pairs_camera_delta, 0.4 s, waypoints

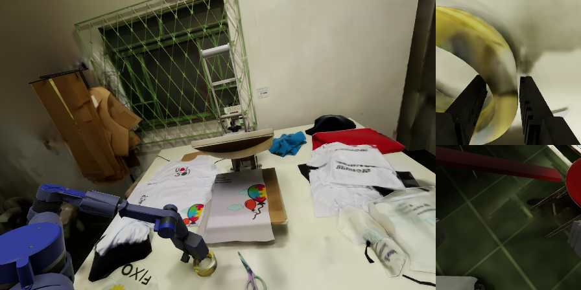R 739 704 224, 60 43 67, 67 19 -72, 82. L -85 462 849, 28 83 48, -81 -6 58, 22. Base. Head 48 31. Camera 775, -22 -88 -42

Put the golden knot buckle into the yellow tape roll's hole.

R: position x=+0 y=+0 z=+0 | L: position x=-3 y=-4 z=-4 rotation rx=-0.2 ry=+0.0 rz=+0.5 grip=+14 | base forward=+0 left=+0 turn_left=+0.0
